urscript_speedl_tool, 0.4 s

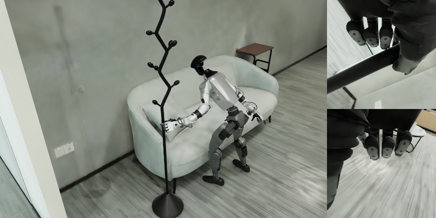R 784 1341 2081, -13 99 11, -86 -17 48, 91, tips -27 -51 133, -35 -166 122, -3 -86 83, 11 -90 81, 23 -97 75. L -42 1074 1690, -83 2 55, -55 3 -83, 14, tips 6 88 131, 6 117 135, 8 90 84, 21 93 81, 32 98 73. Camera 1915, -1 49 87, 100 3 0

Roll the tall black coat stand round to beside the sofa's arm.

speedl(in_tool([0.000, 0.000, 0.000, 0.00, 0.00, 0.00]), a=5) # right
rq_move(0) # right
set_thumb([0.000, 0.000, 0.000]) # right
set_index([0.000, 0.000, 0.000]) # right
set_middle([0.000, 0.000, 0.000]) # right
set_ring([0.000, 0.000, 0.000]) # right
set_little([0.000, 0.000, 0.000]) # right
speedl(in_tool([-0.004, -0.078, 0.003, 0.04, 0.00, 0.02]), a=5) # left
rq_move(255) # left
set_thumb([0.000, 0.000, 0.000]) # left
set_index([0.000, 0.000, 0.000]) # left
set_middle([0.000, 0.000, 0.000]) # left
set_ring([0.000, 0.000, 0.000]) # left
set_little([0.000, 0.000, 0.000]) # left
